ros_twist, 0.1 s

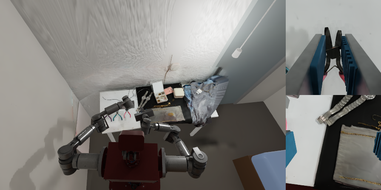R 435 -46 174, 59 11 -80, 33 -94 12, 73. L 519 101 50, 18 4 -98, 15 -99 -1, 14. Camera -122 -37 1321, 54 -1 -84, 2 -100 3

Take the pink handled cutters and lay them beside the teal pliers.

right_twist: {linear: {x: 0.000, y: 0.000, z: 0.000}, angular: {x: 0.00, y: 0.00, z: 0.00}}
right_gripper: {position: 0.074}
left_twist: {linear: {x: 0.000, y: -0.019, z: -0.038}, angular: {x: 0.00, y: 0.00, z: 0.00}}
left_gripper: {position: 0.000}
